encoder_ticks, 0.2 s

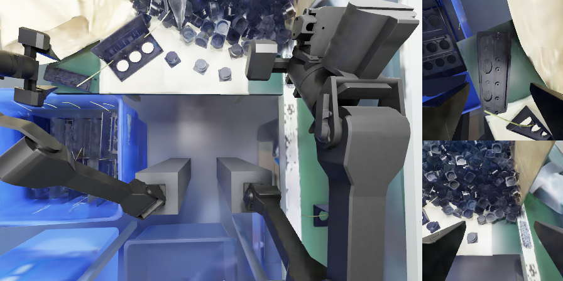R joints -1 71 74 -45 0 0, 354 -163 281, 75 -1 -67, -1 -100 0, 86. L joints 40 129 111 -65 10 -35, 373 437 69, 20 -6 -98, 94 -25 21, 75. Camera 163 6 643, 2 -4 -100, -1 -100 4
2037,2854,2887,1540,2046,2049,86,2506,3516,3308,1306,2165,1649,75

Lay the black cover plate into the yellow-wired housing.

2037,2854,2887,1540,2046,2049,86,2506,3521,3295,1324,2165,1648,64
